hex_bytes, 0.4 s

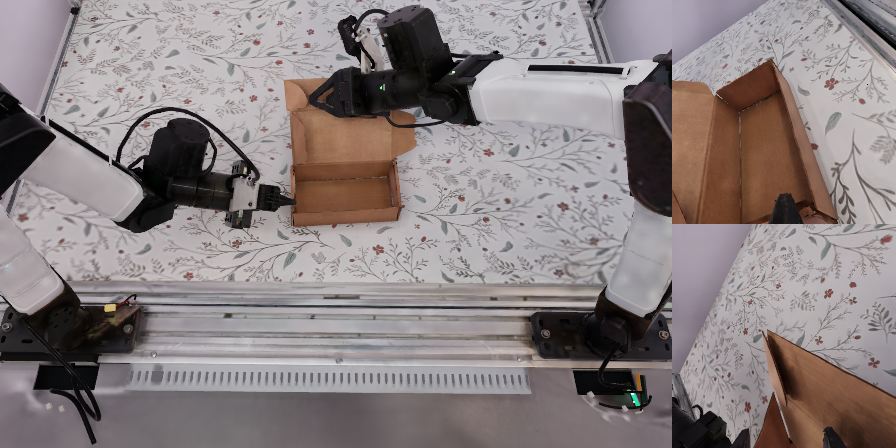R -8 596 514, -78 54 31, 62 63 48, 39. L -65 679 377, 92 38 6, -13 46 -88, 0. Camera 750, 2 90 45, 100 -2 0

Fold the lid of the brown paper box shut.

8078048287F880580393479983E8347FF7F97F7FFF
